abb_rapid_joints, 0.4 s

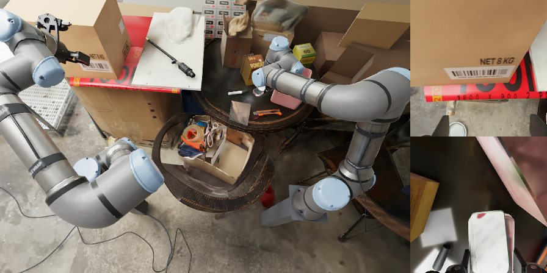R joints -58 -116 -95 -58 90 81, 598 -266 91, 0 0 -100, -76 -65 0, 49. L joints -44 -52 -110 -86 70 43, 368 534 438, 48 1 -88, -1 -100 -2, 88. Camera -222 11 1081, 44 2 -90, 8 -100 2
T_ROB_R: MoveAbsJ [-58.3,-116.1,-95.4,-58.5,90.3,81.1], vmax, fine, tool0;
T_ROB_R: g_MoveTo 49.3;
T_ROB_L: MoveAbsJ [-44.2,-52.2,-110.4,-86.4,70.3,42.6], vmax, fine, tool0;
T_ROB_L: g_MoveTo 87.6;

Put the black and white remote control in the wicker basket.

T_ROB_R: MoveAbsJ [-57.9,-121.4,-99.0,-49.5,90.2,80.9], vmax, fine, tool0;
T_ROB_R: g_MoveTo 9.4;
